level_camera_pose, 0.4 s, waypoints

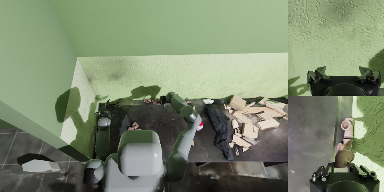R 176 1400 800, -22 91 36, -12 -40 91, 35. L -279 1259 735, 11 28 95, 99 1 -12, 89. Camera 1479, 0 85 53, 100 -1 0
R544850450478591536488460591035 L430815434511528595599501488089

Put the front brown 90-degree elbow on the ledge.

R547863459481591536498463593023
